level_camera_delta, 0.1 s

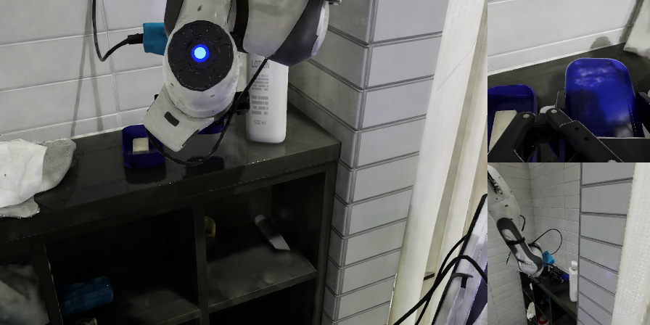R -68 382 807, -7 58 81, 100 0 9, 71. Camera 738, 0 51 86, 100 0 0

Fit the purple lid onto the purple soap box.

R502501496500501499459
